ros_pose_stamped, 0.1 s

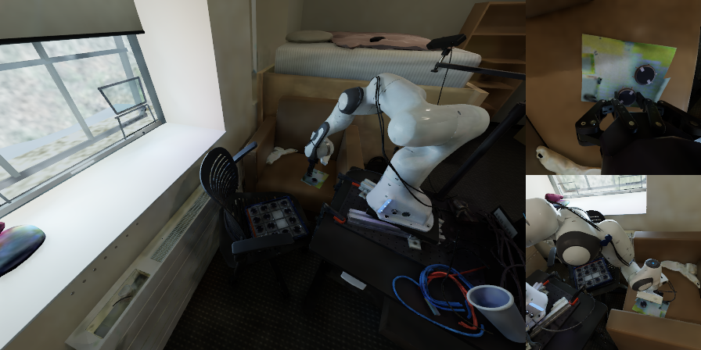R 443 -396 -272, -1 0 -100, -12 99 0, 45. Camera 117 684 618, 44 -63 -65, -82 -57 0
pose: {position: {x: 0.4426, y: -0.3964, z: -0.2724}, orientation: {x: 0.061, y: -0.998, z: 0.000, w: 0.003}}
gripper: {position: 0.0446}

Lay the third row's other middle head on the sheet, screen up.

pose: {position: {x: 0.4477, y: -0.3970, z: -0.2831}, orientation: {x: 0.065, y: -0.998, z: 0.002, w: -0.001}}
gripper: {position: 0.0266}
